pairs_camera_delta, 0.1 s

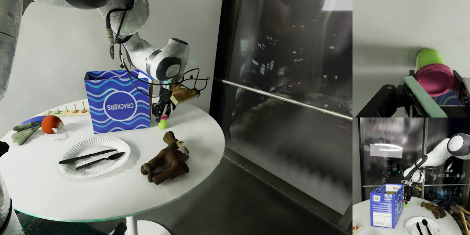R -61 4 879, -23 79 58, -68 29 -67, 51. Camera 435, 4 -90 -44

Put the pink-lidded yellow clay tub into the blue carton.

position x=-1 y=+1 z=-1 rotation rx=-0.1 ry=+0.3 rz=+0.1 grip=-40
